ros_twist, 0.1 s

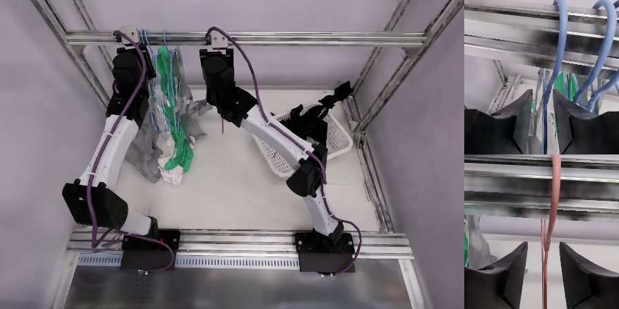R 468 65 419, 100 4 -1, 4 -100 1, 41. L 467 308 424, 97 23 -2, 23 -97 0, 26. Camera -178 4 957, 50 2 -87, 2 -100 -1

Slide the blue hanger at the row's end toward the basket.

right_twist: {linear: {x: 0.000, y: 0.000, z: 0.000}, angular: {x: 0.03, y: 0.00, z: 0.00}}
right_gripper: {position: 0.040}
left_twist: {linear: {x: 0.004, y: 0.002, z: 0.000}, angular: {x: 0.00, y: 0.00, z: 0.00}}
left_gripper: {position: 0.026}
